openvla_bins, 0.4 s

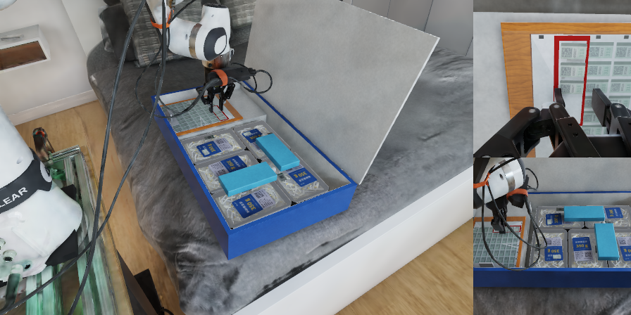R -74 -177 1104, -4 74 67, -90 27 -35, 36. Camera 682, -11 -75 -65

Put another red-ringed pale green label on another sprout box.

128 128 128 127 129 128 104
